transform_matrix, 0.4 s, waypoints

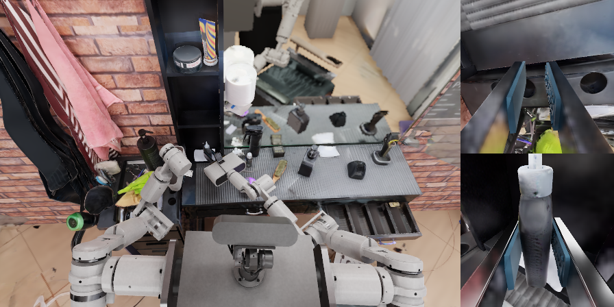R 591 156 102, 76 60 -26, 62 -78 0, 22. L 460 265 78, 19 -1 -98, -98 8 -19, 16. Camera -128 48 1168, 56 1 -83, 3 -100 2
right matrix: 0.202 0.622 0.756 0.591 0.163 -0.783 0.600 0.156 0.966 0.002 -0.260 0.102; gripper: 0.022
left matrix: -0.085 -0.978 0.192 0.460 -0.996 0.084 -0.014 0.265 -0.003 -0.192 -0.981 0.078; gripper: 0.016

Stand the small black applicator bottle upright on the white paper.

right matrix: 0.200 0.623 0.756 0.610 0.160 -0.782 0.602 0.165 0.967 0.001 -0.256 0.097; gripper: 0.011
left matrix: -0.084 -0.978 0.193 0.460 -0.996 0.083 -0.014 0.265 -0.002 -0.193 -0.981 0.078
